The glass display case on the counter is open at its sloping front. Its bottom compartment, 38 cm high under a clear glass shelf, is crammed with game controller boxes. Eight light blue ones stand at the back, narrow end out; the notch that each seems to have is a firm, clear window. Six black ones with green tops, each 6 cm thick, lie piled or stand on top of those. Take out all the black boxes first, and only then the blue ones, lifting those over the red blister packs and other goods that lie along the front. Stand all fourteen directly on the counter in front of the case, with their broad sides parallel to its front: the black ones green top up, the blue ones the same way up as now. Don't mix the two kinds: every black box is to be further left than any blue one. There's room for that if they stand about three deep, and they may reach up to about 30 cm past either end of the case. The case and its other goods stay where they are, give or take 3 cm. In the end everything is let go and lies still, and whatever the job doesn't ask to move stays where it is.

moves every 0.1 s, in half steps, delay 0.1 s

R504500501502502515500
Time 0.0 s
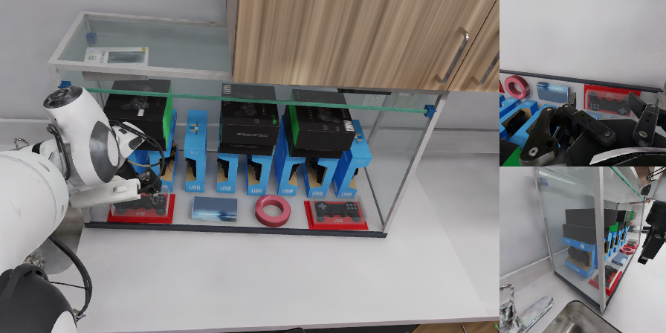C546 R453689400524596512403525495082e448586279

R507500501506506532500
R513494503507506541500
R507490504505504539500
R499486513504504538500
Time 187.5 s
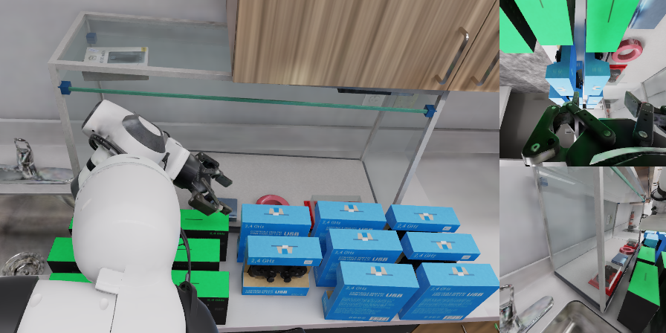C546 R508674397576565502497500600074e478592284

hold
hold
hold
hold
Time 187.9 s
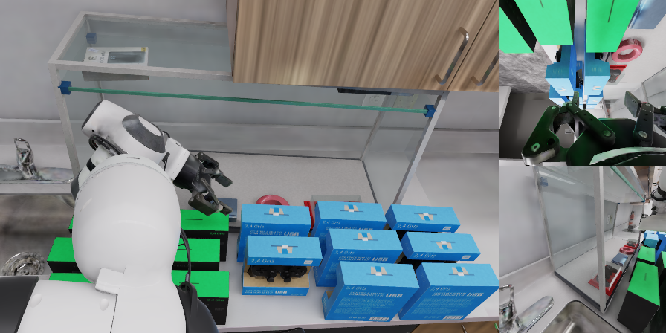C546 R508674397576565502497500600074e478592284

hold
hold
hold
hold
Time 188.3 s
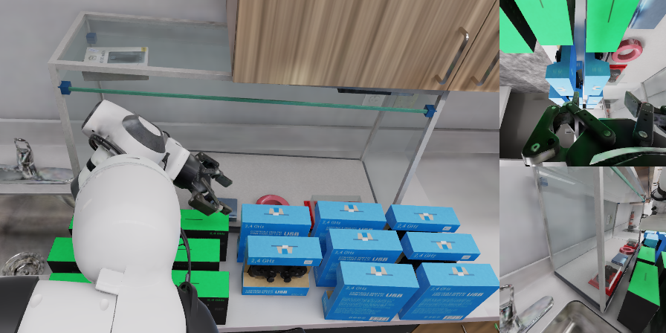C546 R508674397576565502497500600074e478592284

done
